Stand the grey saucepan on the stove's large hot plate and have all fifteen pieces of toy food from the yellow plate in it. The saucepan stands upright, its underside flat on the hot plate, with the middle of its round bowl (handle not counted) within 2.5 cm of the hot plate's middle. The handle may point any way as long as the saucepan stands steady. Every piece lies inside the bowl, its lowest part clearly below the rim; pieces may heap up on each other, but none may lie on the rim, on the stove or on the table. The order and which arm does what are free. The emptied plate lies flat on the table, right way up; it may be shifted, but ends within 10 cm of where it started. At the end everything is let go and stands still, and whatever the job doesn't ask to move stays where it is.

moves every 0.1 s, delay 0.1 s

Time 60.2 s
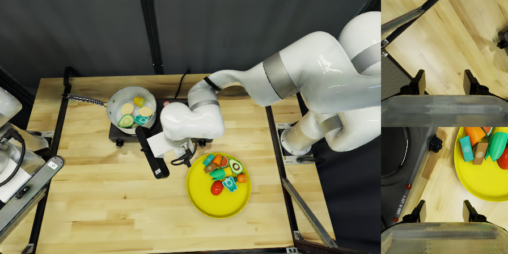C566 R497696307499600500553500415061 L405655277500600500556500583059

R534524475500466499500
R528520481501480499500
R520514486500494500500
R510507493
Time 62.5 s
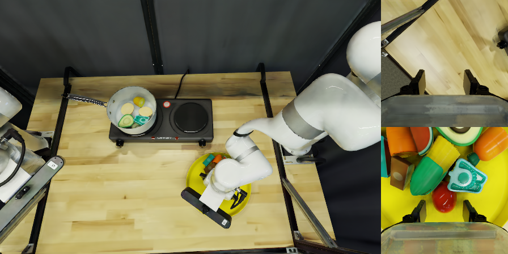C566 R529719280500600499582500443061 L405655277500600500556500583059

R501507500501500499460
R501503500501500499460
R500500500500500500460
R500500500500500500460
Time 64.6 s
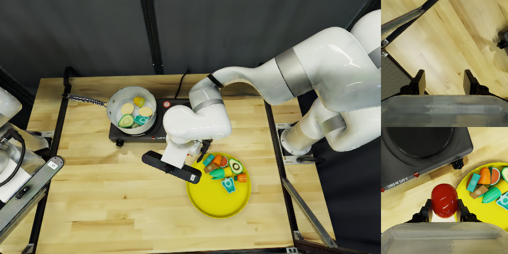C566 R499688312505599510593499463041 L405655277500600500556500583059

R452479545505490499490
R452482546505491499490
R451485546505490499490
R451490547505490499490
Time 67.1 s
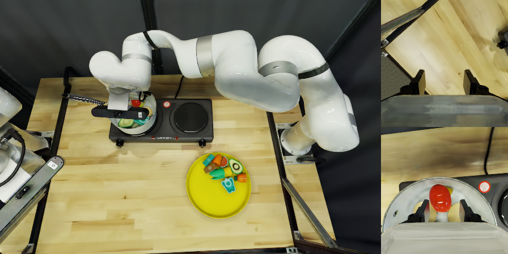C566 R452684359503597526600499492050 L405655277500600500556500583059

R532482468
R542492460496497500505
R546499457494494501505
R549507458494494500500
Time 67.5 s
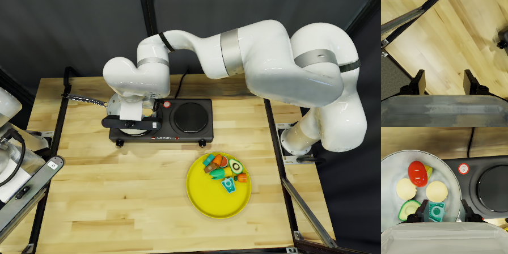C566 R466679345501598522600500495053 L405655277500600500556500583059

R549513457493494499500
R547519459493494499500
R545523460493494500500
R545528461493495499500
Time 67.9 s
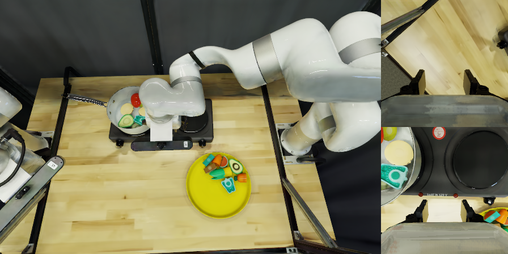C566 R485686326499599511600500505055 L405655277500600500556500583059

R545530462494495499500
R541530464495495499500
R539529467495495498500
R529522476497497499500
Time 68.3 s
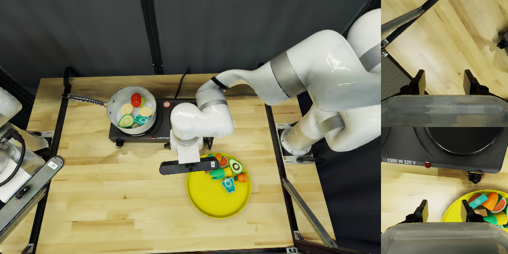C566 R503698310499600502599500512055 L405655277500600500556500583059

R521515485
R510506492
R503501498
hold
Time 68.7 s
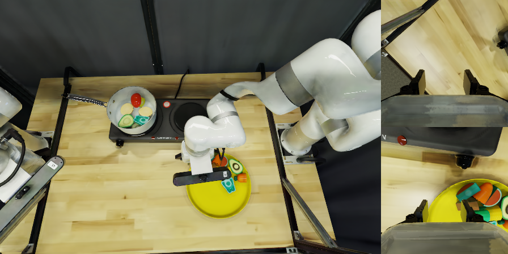C566 R510703304500600501599500514055 L405655277500600500556500583059

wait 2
R508501494
R516502487
R531503476
R542504468
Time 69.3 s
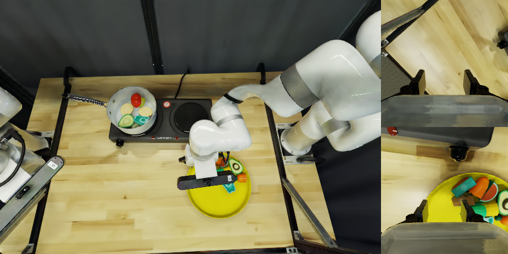C566 R515704300500600501599500513055 L405655277500600500556500583059

R550506464
R554507461
R544512469
R532517478
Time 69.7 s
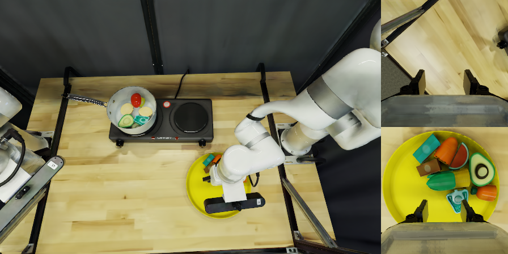C566 R535707284500600500599500513055 L405655277500600500556500583059

R518524489
R507529498
R504524502
R503516503
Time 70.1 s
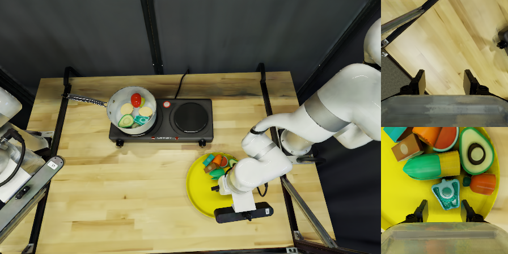C566 R541716280499600500599501514055 L405655277500600500556500583059

R501512501
R501512501
R501508501500499499460
R501503501500499499460
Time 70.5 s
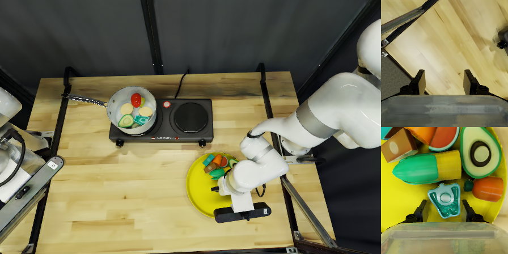C566 R541721280500600500599500514049 L405655277500600500556500583059

R500501500500500500460
R500501500500500500460
R501500500500500500460
R501500500500500500460
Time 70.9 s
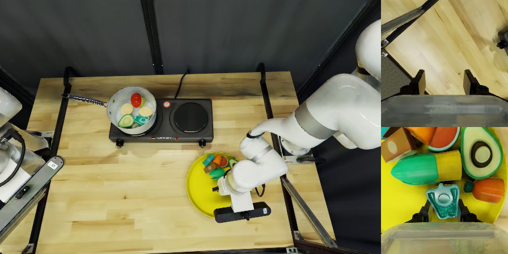C566 R541721280500600500599500514041 L405655277500600500556500583059

R500491500
R500482500
R498470499
R497462499
R483461507
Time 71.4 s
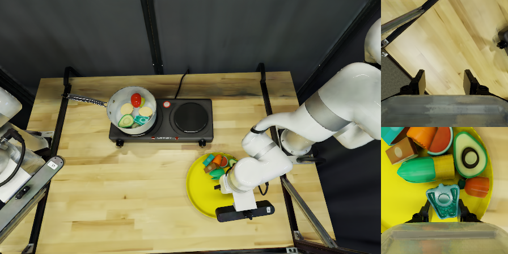C566 R543713281502600501599498514041 L405655277500600500556500583059

R471464516
R459470526
R451473533
R449477537500502502490
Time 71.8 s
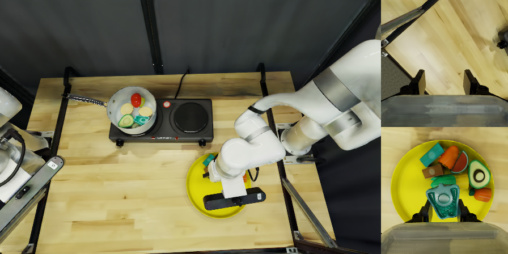C566 R529699290501600500599499516041 L405655277500600500556500583059

R448479537500502503490
R449480537
R449480538500501502490
R448480538
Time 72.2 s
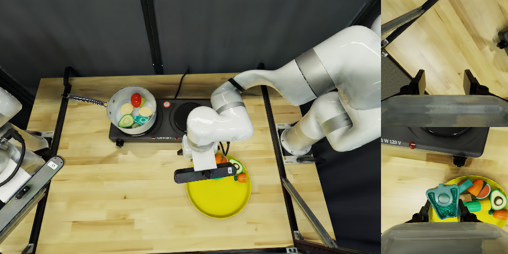C566 R508690306498600500599502515041 L405655277500600500556500583059

R449481538
R448483538500501502490
R447484538
R447486539500500502490
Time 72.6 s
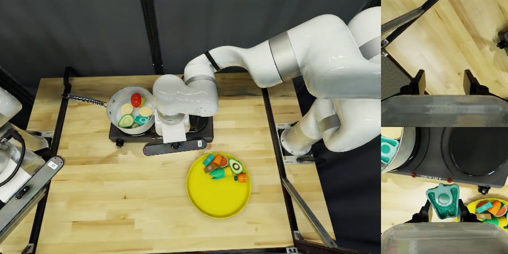C566 R486682323496600501599503514041 L405655277500600500556500583059

R446488539
R447493539
R445497540500501502490
R446502539
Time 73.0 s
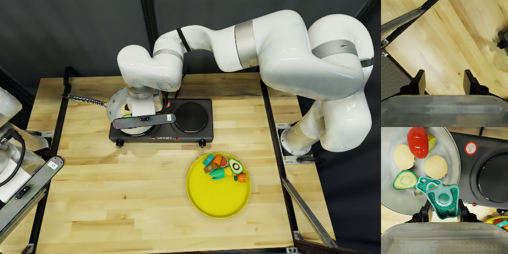C566 R464677340495600501599505515041 L405655277500600500556500583059

R449504538
R457514531
R464524525
R480527514
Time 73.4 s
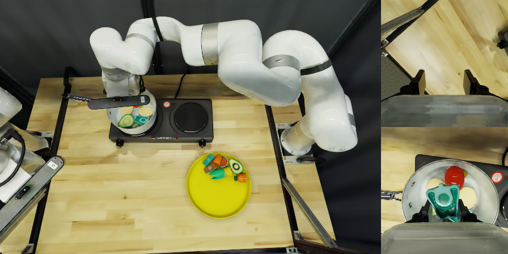C566 R445680354493600501599506514041 L405655277500600500556500583059

R490525507
R496518502
R499514501
R501508500500500500514
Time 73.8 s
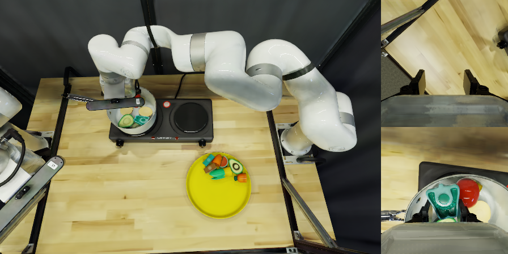C566 R440689357493600501599507514041 L405655277500600500556500583059

R502505500500500499511
R501501500500500500509
hold
hold
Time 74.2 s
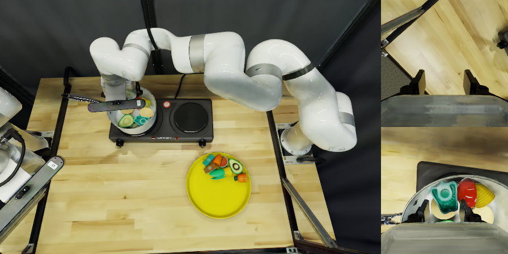C566 R441691357493600501599507514050 L405655277500600500556500583059

hold
hold
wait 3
R501489499
R502479499
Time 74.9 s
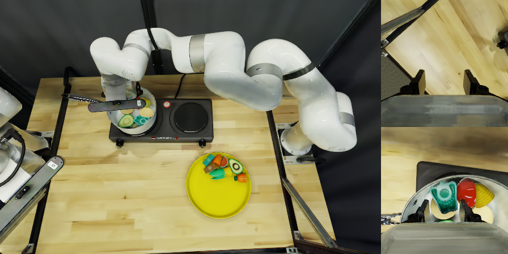C566 R441690357494600501599506514050 L405655277500600500556500583059

R509471492
R519470484
R534478474500504500500
R545487467500509500500
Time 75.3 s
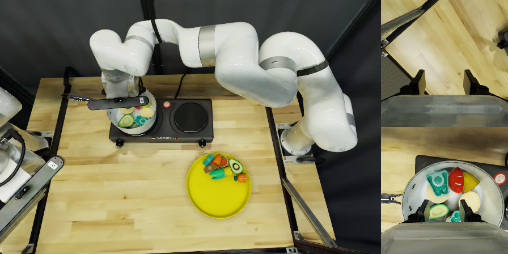C566 R447680352493600501599507512050 L405655277500600500556500583059

R555496462500522498500
R557499461500534498500
R557507460499535498500
R556512461499536498500
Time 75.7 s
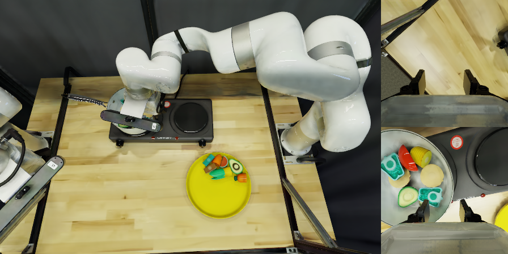C566 R472680334496600503593505464050 L405655277500600500556500583059

R556518463499537498500
R554522463498537499500
R553526464498536498500
R553528465499536498500
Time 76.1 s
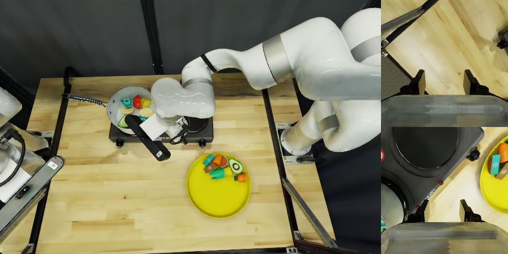C566 R491688320498600502561502421051 L405655277500600500556500583059

R550528467499532499500
R547527469498527499500
R535520477499515499500
R525514485500504499500
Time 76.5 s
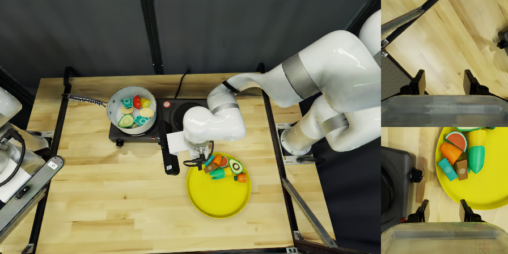C566 R510699306500600500519500402051 L405655277500600500556500583059

R512507493
R504502498
hold
hold
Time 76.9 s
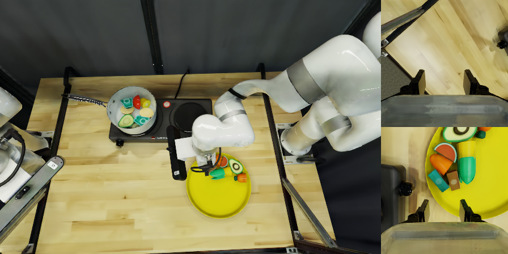C566 R515701304500600500517500401051 L405655277500600500556500583059

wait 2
R507502497
R514504494
R527507488
R536510483
R537515484
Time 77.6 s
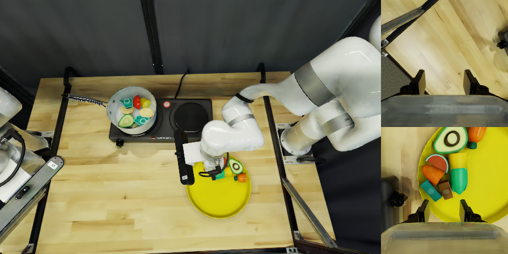C566 R523704300500600500516500401051 L405655277500600500556500583059

R535518486
R523518492
R510516498
R504513500
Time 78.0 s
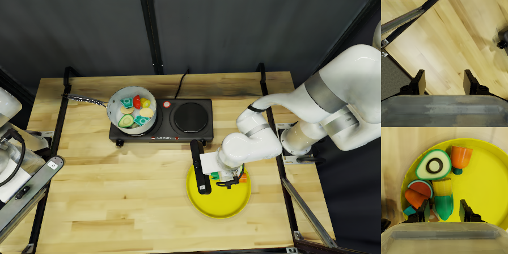C566 R534710295500600499517500401051 L405655277500600500556500583059

R503510501
R501509500
R501509500
R502506497
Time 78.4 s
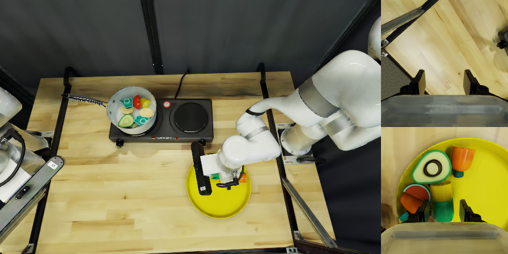C566 R534714295500600500517500401051 L405655277500600500556500583059

R502503494
R501501492
R501500491
R501500491
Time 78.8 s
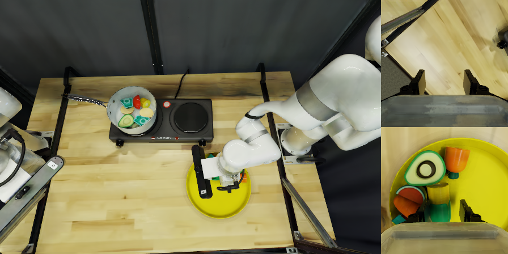C566 R535715292500600500516500401051 L405655277500600500556500583059

R501501492
R501503496
R501505499
R501507500
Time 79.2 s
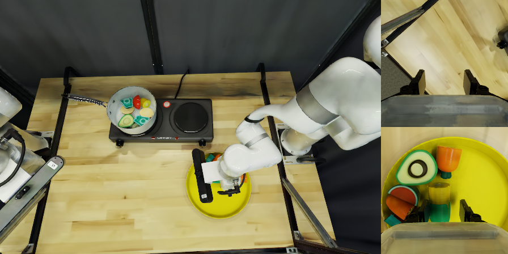C566 R535716289500600500516500401051 L405655277500600500556500583059

R501508500
R501508501
R501508501
R501508501
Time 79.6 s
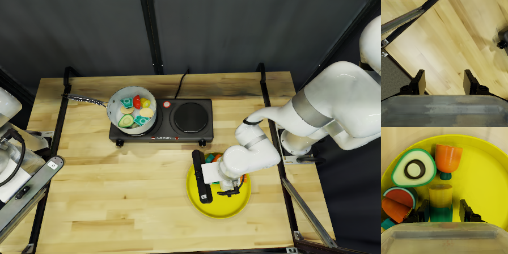C566 R535719289500600500516500401051 L405655277500600500556500583059

R501508501
R501506500500500500460
R501503500500500500460
R501501501501500500461
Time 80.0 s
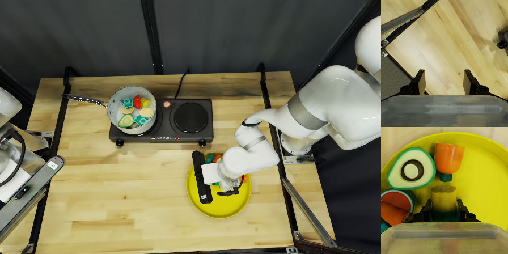C566 R535721289500600499516499401038 L405655277500600500556500583059

R501501501501500500465
R501501500500500500465
R501501500500500499465
R501492501
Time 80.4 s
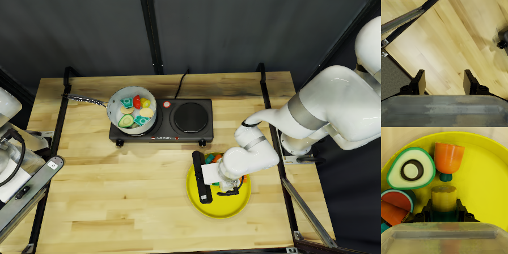C566 R535721289500600500516500401036 L405655277500600500556500583059

R500483501
R497470499
R496463499
R481461506499499503490
